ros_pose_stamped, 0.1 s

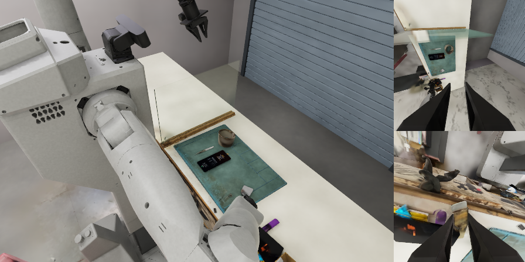R 259 -475 261, 1 0 -100, -27 96 -1, 28. L 479 92 801, 33 -24 -91, 94 -1 34, 29. Camera -111 -728 1214, 41 60 -68, 82 -57 0
right_pose: {position: {x: 0.2591, y: -0.4751, z: 0.2605}, orientation: {x: -0.139, y: 0.990, z: -0.003, w: 0.007}}
right_gripper: {position: 0.0281}
left_pose: {position: {x: 0.4788, y: 0.0918, z: 0.8012}, orientation: {x: 0.710, y: 0.672, z: 0.038, w: 0.206}}
left_gripper: {position: 0.0293}

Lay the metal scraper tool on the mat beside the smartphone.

right_pose: {position: {x: 0.2550, y: -0.4744, z: 0.2593}, orientation: {x: -0.138, y: 0.990, z: 0.001, w: 0.002}}
right_gripper: {position: 0.0000}
left_pose: {position: {x: 0.4787, y: 0.0917, z: 0.8013}, orientation: {x: 0.710, y: 0.672, z: 0.037, w: 0.206}}
left_gripper: {position: 0.0299}
